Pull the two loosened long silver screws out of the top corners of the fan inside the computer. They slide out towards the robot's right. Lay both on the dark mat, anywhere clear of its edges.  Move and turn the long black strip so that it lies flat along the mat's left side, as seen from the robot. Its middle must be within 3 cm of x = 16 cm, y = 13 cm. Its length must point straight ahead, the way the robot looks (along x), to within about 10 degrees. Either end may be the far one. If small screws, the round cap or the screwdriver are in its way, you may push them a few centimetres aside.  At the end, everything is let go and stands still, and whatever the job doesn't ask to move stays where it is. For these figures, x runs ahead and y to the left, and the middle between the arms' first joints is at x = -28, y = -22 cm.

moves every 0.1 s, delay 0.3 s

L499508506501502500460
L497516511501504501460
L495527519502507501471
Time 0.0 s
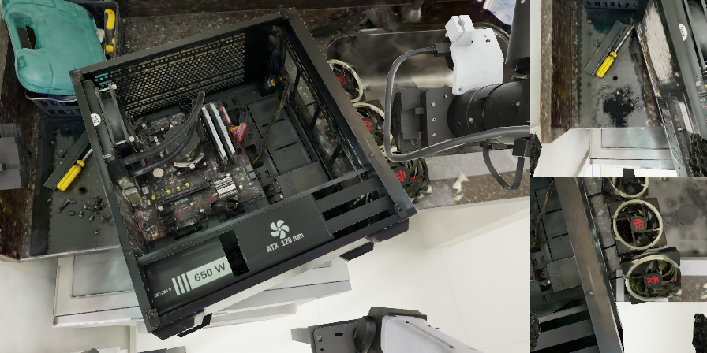C568 R560606312493587549599500514094 L423609295494589546599500514094

L494531526504510502491
L494528529506511502495
L493528533508512502500
L493528535508513502500
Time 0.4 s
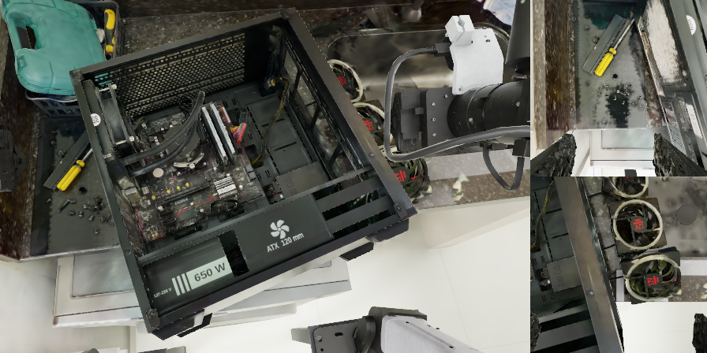C568 R560606312493587549599500514094 L422616297495590543599500512049

L493532536508513501500
L495523530507511501500
L495522530508511501500
L495523532508512501500
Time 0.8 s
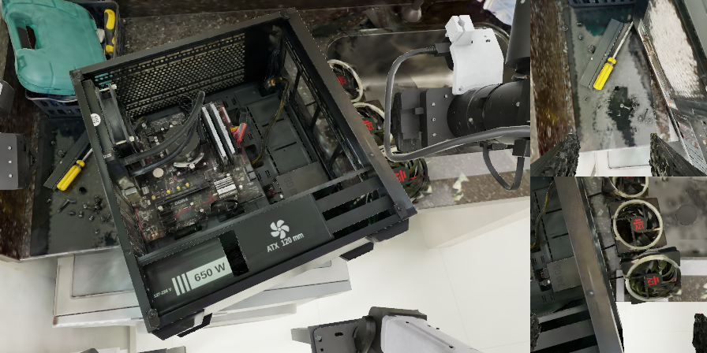C568 R560606312493587549599500514094 L420628305498589545600502501046

L494531534507513501500
L496526528506511501500
L496525528507512501500
L495524529508512501500
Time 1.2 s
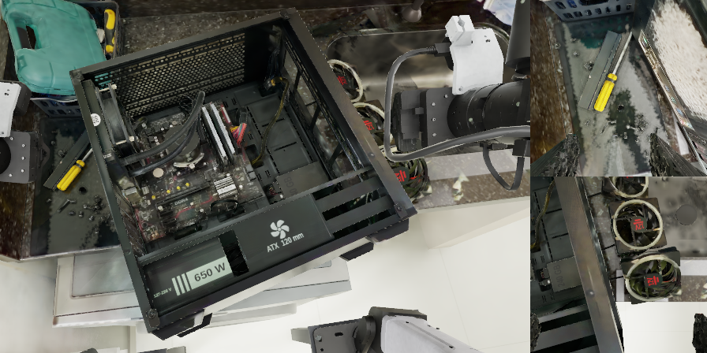C568 R560606312493587549599500514094 L418636311501588548600503494046

L494531533507513501500
L496527526506511500500
L497526526506511500500
L496525527507512501500
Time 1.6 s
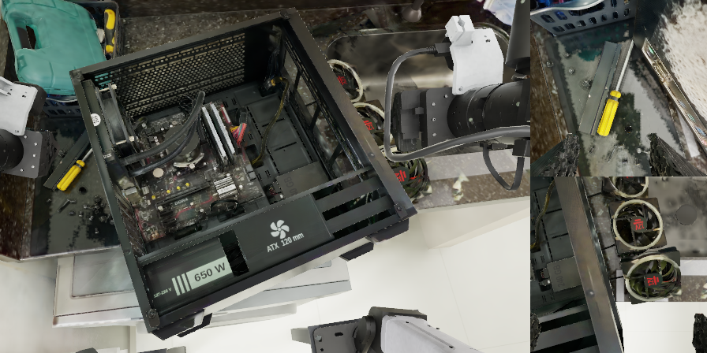C568 R560606312493587549599500514094 L417646318504587550599504485046

L495530530507513501500
L497527525506511500500
L498523521505510500500
L498517520506509500500
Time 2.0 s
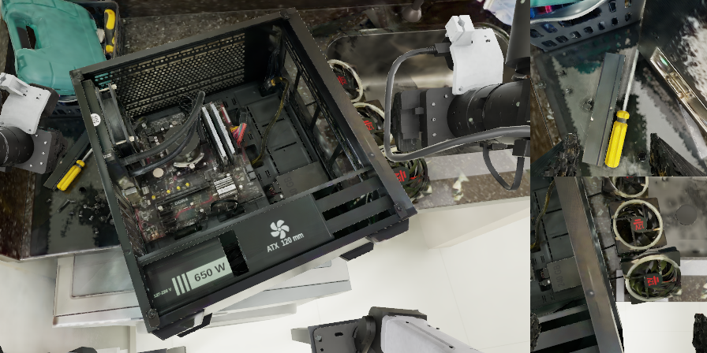C568 R560606312493587549599500514094 L415655326507586551597505477046

L498517519505509500500
L499515517505508499500
L499511515505507499500
L499506514505506499500
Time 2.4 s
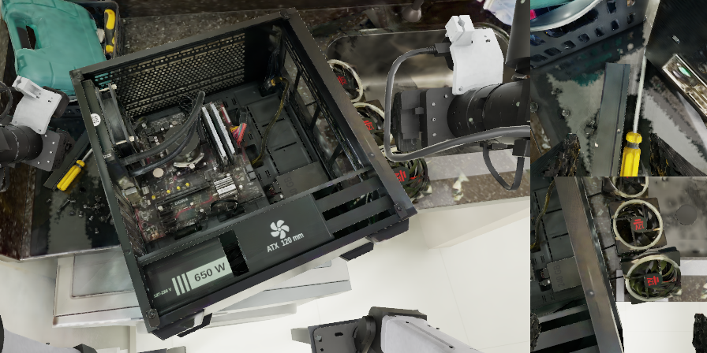C568 R560606312493587549599500514094 L414663331510585552595507470046

L499504514505506499500
L499504513505505499500
L499504514505505499500
L498503514505505499500
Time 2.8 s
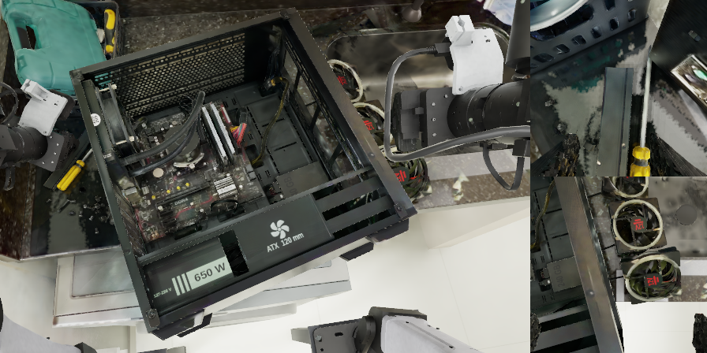C568 R560606312493587549599500514094 L413668333512585552594507466046

L498502512504505499500
L499499511504504499500
L499495511504503499500
L499493511505503499500
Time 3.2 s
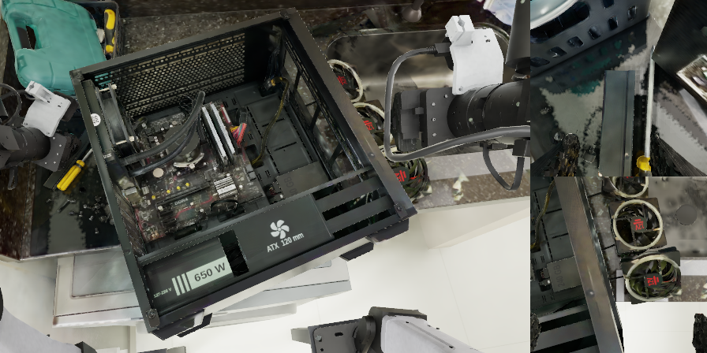C568 R560606312493587549599500514094 L413672334514584552593507463046

L499493511505503499500
L499493510504503499500
L499494509504502499500
L500497505
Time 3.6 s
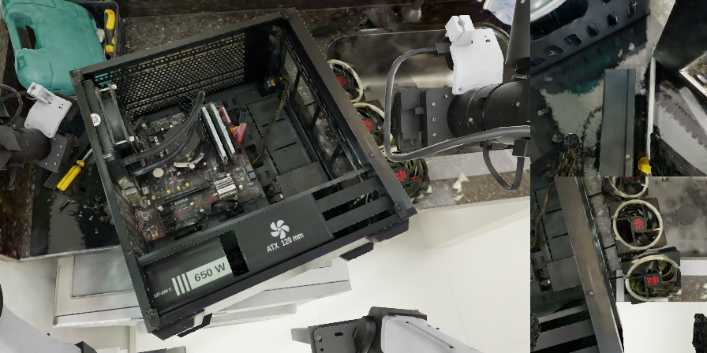C568 R560606312493587549599500514094 L413672335514584552593508463046

hold
hold
L500502499
L500502499
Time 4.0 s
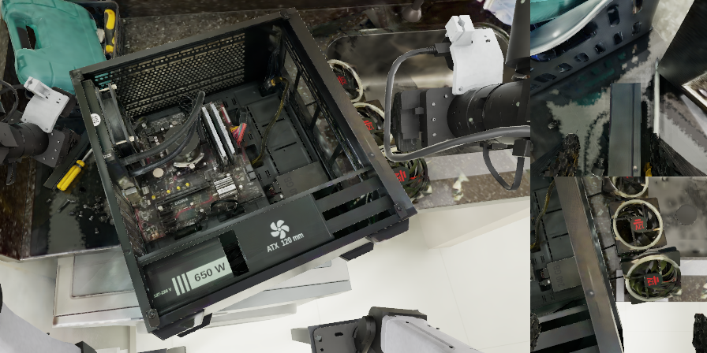C568 R560606312493587549599500514094 L413670337516582555592508461046

L500502499
hold
hold
L499508501498500499500
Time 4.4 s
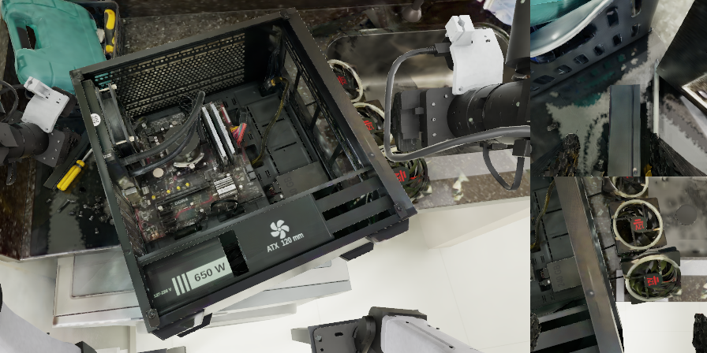C568 R560606312493587549599500514094 L413670338516582555592508461046

L498516503496499499500
L498514504496499499500
L499513503497499499500
L499509502498499499500
L499508502498499499500
L499509502497499499500
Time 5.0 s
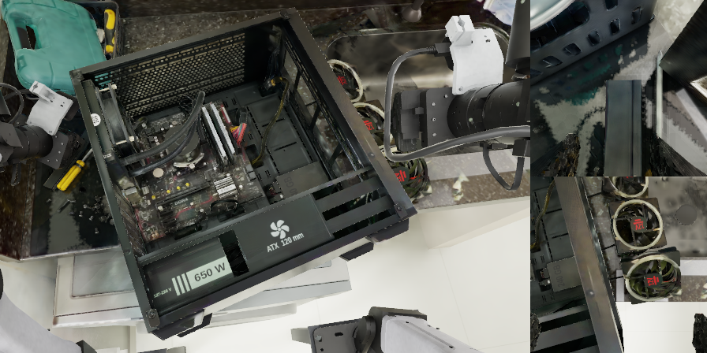C568 R560606312493587549599500514094 L413676338518584552592505461046

L499507503
L499506502
L499505501498499499500
L499506501
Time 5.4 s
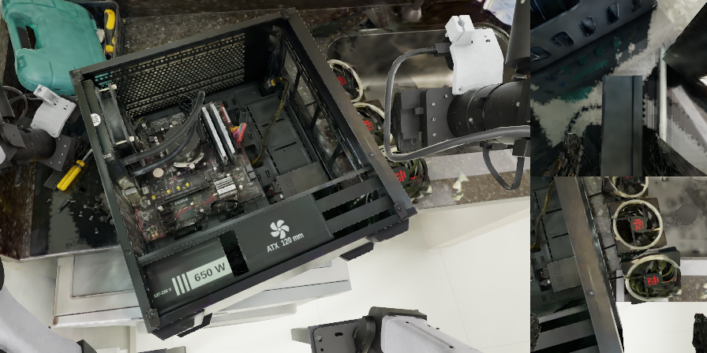C568 R560606312493587549599500514094 L413679338519585550592503461046

L499505501
L500504501498499500500
L499502501
L499503501
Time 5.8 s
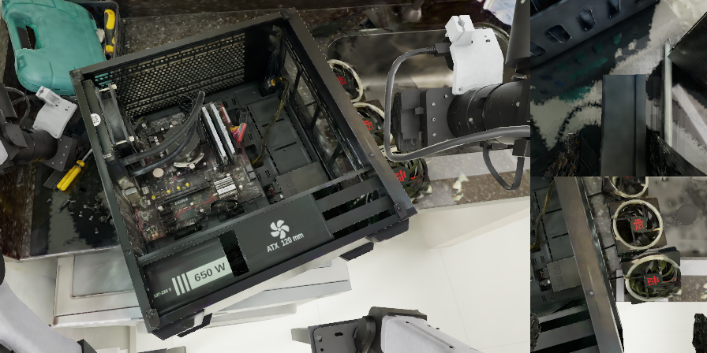C568 R560606312493587549599500514094 L413681338519585549592502461046

L500503500
L500503499
L500503499
L500503499
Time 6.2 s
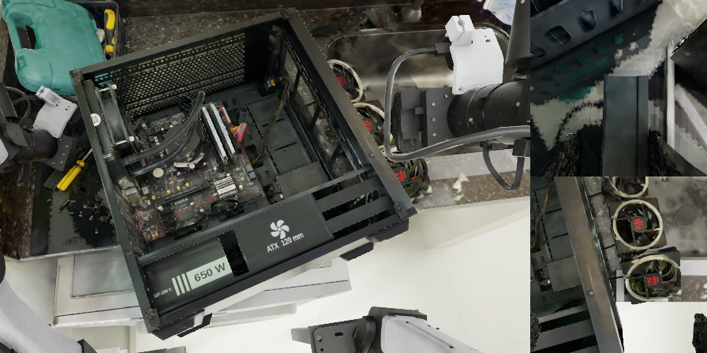C568 R560606312493587549599500514094 L412681339519585549592502461046

L500503499
L500503498
L500503498
L499503497
L499503497
L499503497
L499503497
L499502497
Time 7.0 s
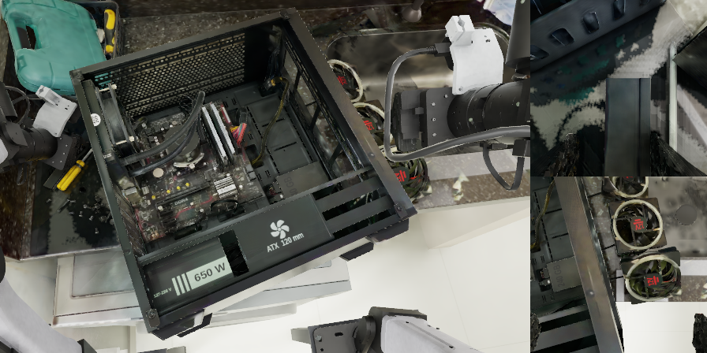C568 R560606312493587549599500514094 L412681339519585549592502461046

L500502497
L500502498
L500502498
L500502498
L500502498
L500502498
L500502498
L500502498
L500501498
L500501499
L497498500501496502500
L494496501503492505500
L489495501504486509500
L484494501506482513500
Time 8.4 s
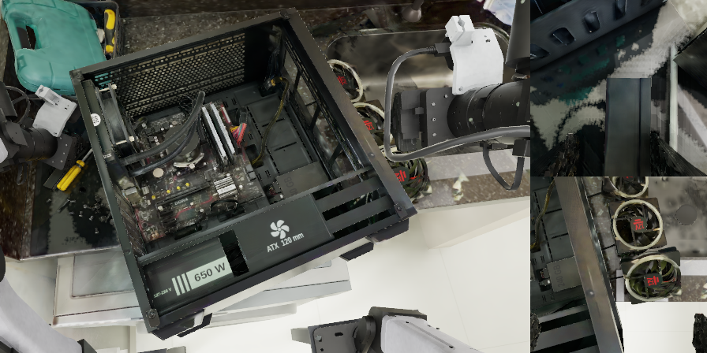C568 R560606312493587549599500514094 L412681339519585549592501462046

L480494502506480514500
L477495503506480513500
L476495504506480511500
L480496502505485509500
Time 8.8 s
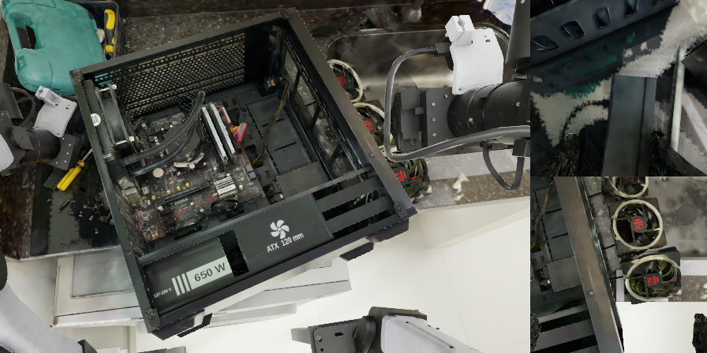C568 R560606312493587549599500514094 L412681338511586551596505471046

L483496500504486508500
L485496498504486507500
L485497497504485506500
L489497496503488504500
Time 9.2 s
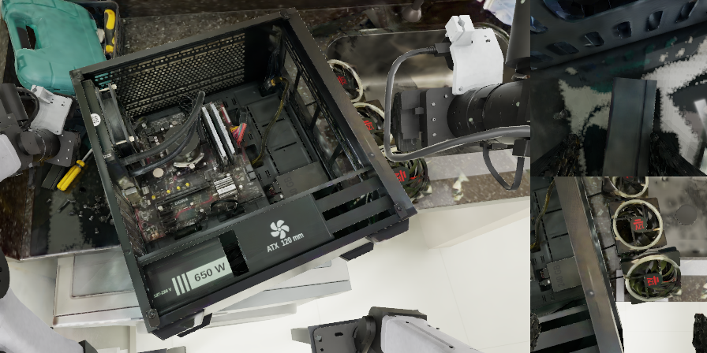C568 R560606312493587549599500514094 L407680339496584554598513486046

L492497496503492504500
L495497496502495503500
L497498496502497502500
L498498496502498502500
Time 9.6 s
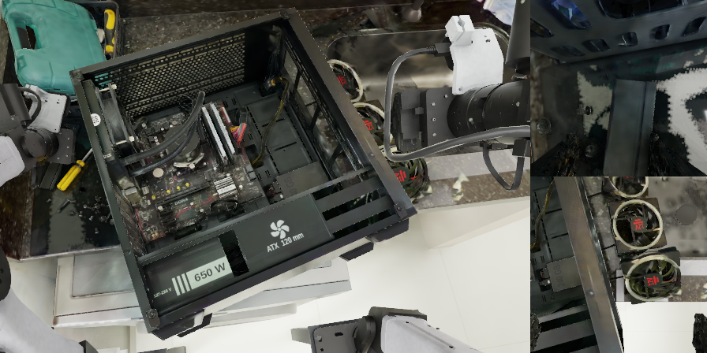C568 R560606312493587549599500514094 L404680339487583554599517498046

L498498496
L499498496
L499498496
L499498496
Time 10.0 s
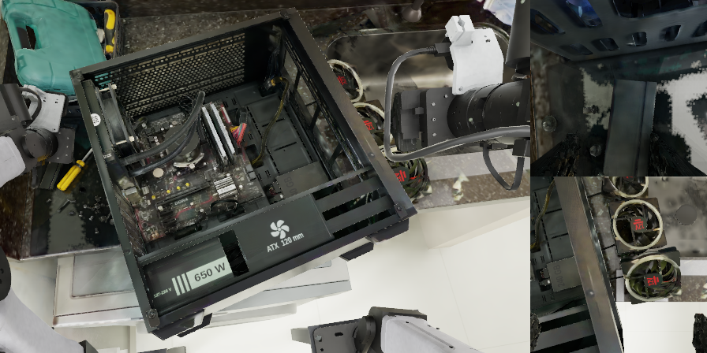C568 R560606312493587549599500514094 L403680339485582555598518500046

L499498496
L496497496501495504500
L493496495501491506500
L493496495501492506500
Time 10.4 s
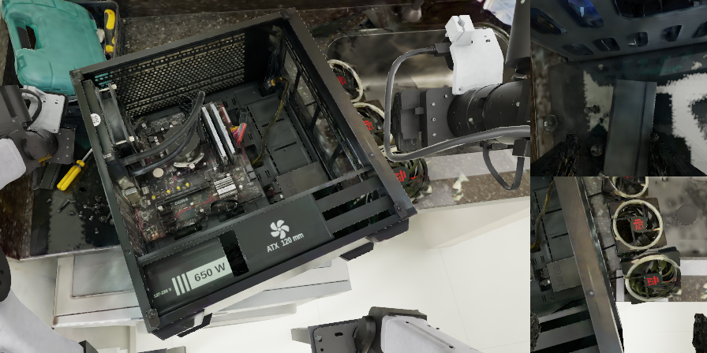C568 R560606312493587549599500514094 L403680339485582555598518500046

L491497494501490506492
L489497494502488507492
L491496495502490505495
L491496495502491504500
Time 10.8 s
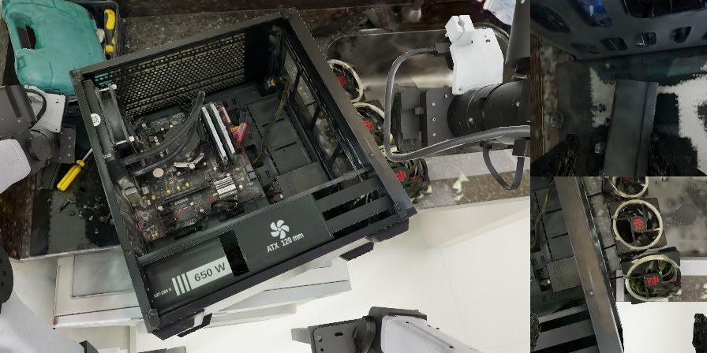C568 R560606312493587549599500514094 L403680339479581554597522505044

L491497495502492503500
L494497497502494502500
L496497498502496501500
L499497499
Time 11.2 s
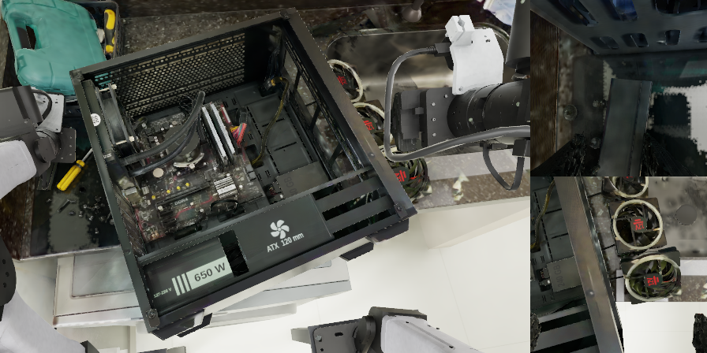C568 R560606312493587549599500514094 L401680338470580552595527513038

L500497500
L501497500
L501497500
L502497500
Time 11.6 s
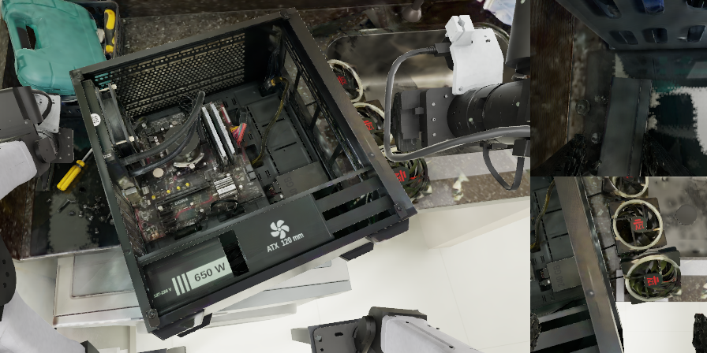C568 R560606312493587549599500514094 L399680338467580551594529517038

L502497500
L502497500
L506486499501503498500
L510476499501506496500
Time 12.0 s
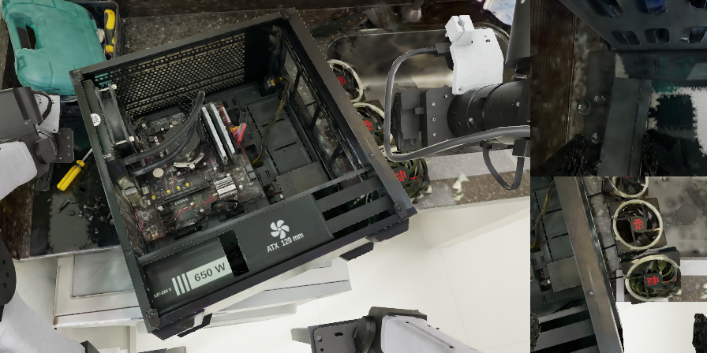C568 R560606312493587549599500514094 L399680338466579551594529518038

L514457494499511496483
L517438492499515496483
L518420492499519498491
L516411493500521500500
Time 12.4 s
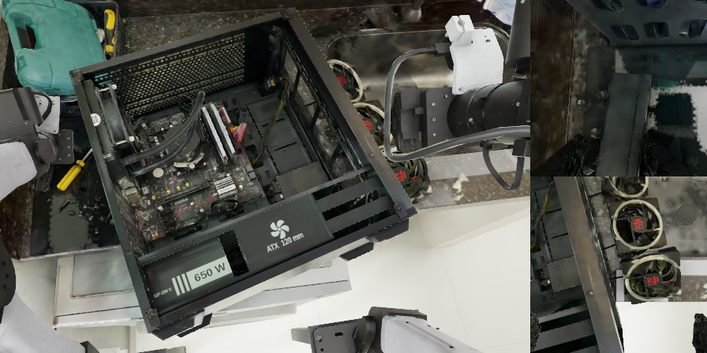C568 R560606312493587549599500514094 L400679335468582548595528516030

L517411490498522501500
L520416483496523501500
L526422478493524502500
L531424475492524503500
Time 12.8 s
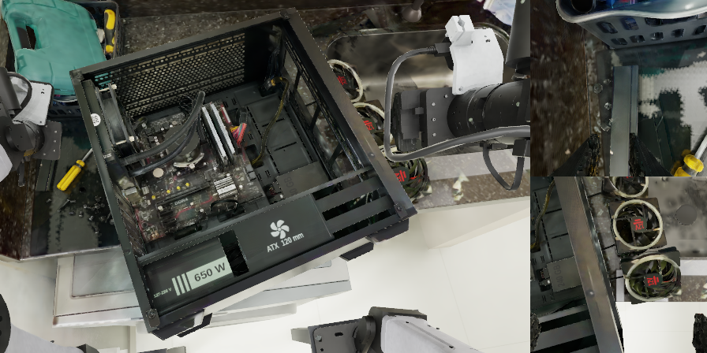C568 R560606312493587549599500514094 L403661332474583550596528504021

L539430474491525506500
L547435474490525509500
L551447475490524511500
L548456476491520513500
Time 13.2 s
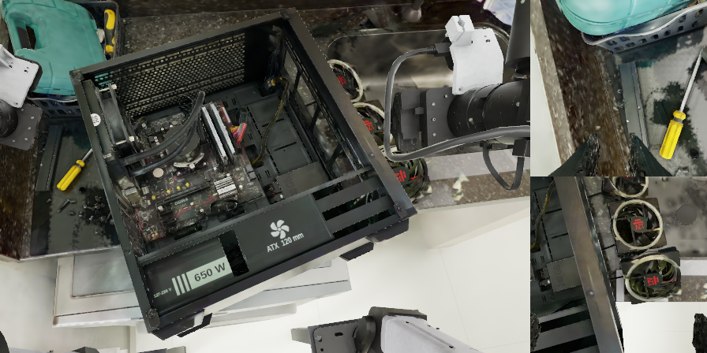C568 R560606312493587549599500514094 L408638327479586547593533483021

L533466478493515512500
L532469480494513514500
L533469483496512515500
L529470487498511513500
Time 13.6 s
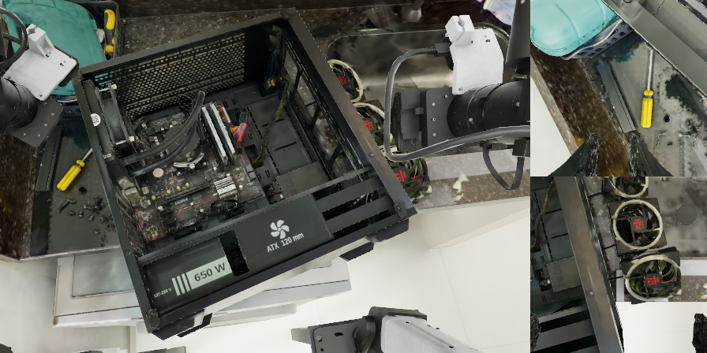C568 R560606312493587549599500514094 L422628324481588543584537461021

L531473488499510514500
L531476488498509515500
L527478489499507514500
L530480491499507514500
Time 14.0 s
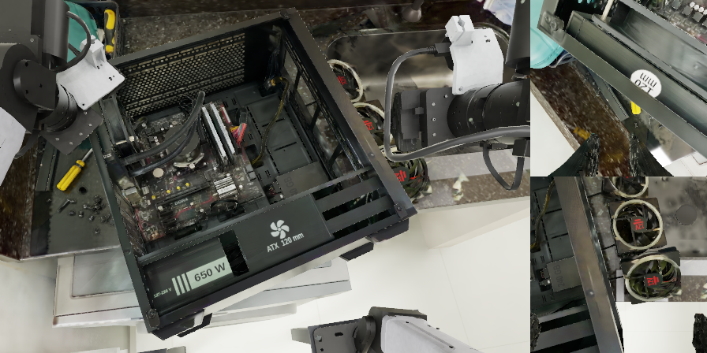C568 R560606312493587549599500514094 L434626321474589538572544447021

L530486492497506515500
L525489493497504513500
L529493493496506514500
L525493493496505514500
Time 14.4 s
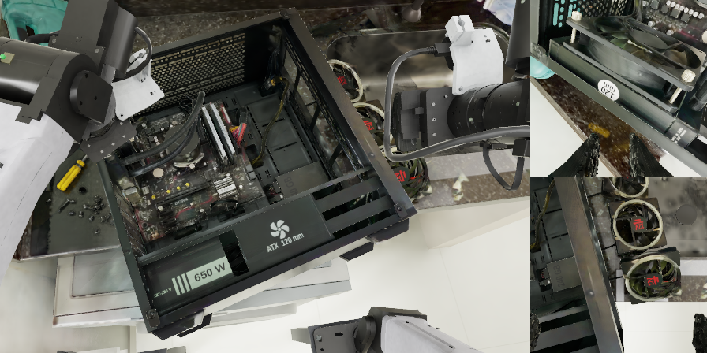C568 R560606312493587549599500514094 L445622318465585539559552438021

L523492494496504513500
L516499497496504509500
L505503498495502506500
L499504499495502504500
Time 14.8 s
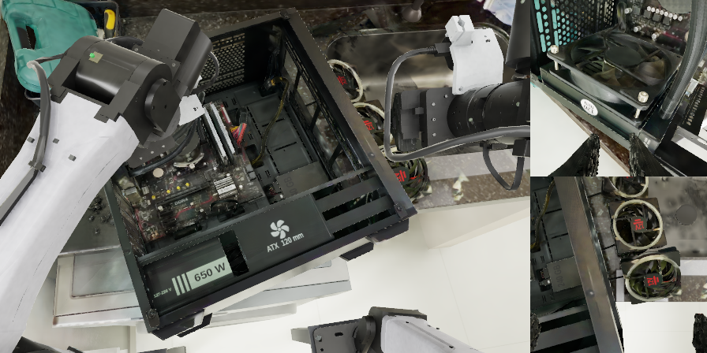C568 R560606312493587549599500514094 L456623318457582538545556430021

L499506499495502504500
L499506499495503503500
L499506499495503503500
L499507499495503503500
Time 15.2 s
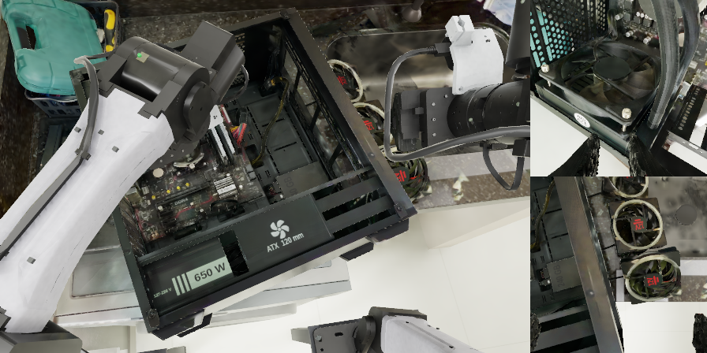C568 R560606312493587549599500514094 L460626318454581536540556427021

L501508500495504503500
L501508501495504502500
L501505501496504502500
L501502501497503501500
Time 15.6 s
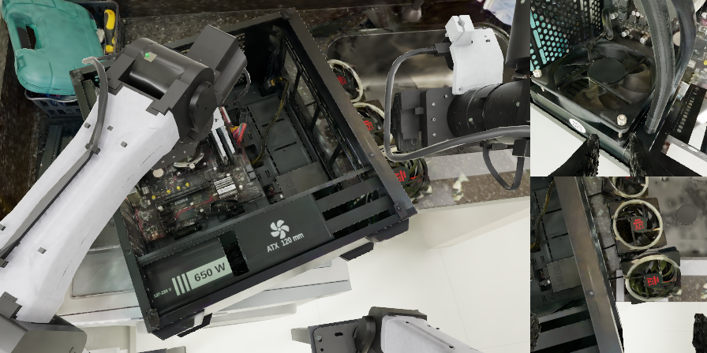C568 R560606312493587549599500514094 L460628318452581534538554425021

L501501501498502501500
hold
hold
hold
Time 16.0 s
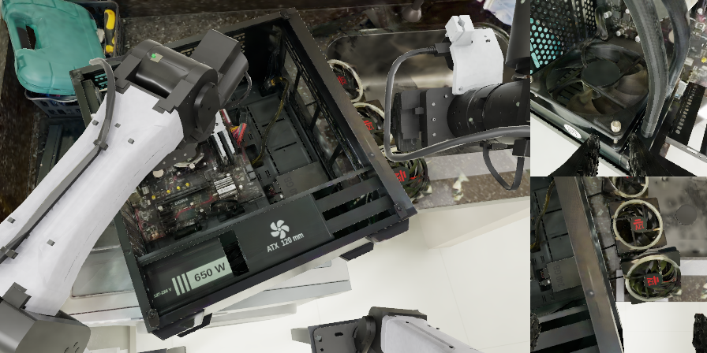C568 R560606312493587549599500514094 L460630318452581533536552423021

L501498500
L501498500
L501498500
L500498501
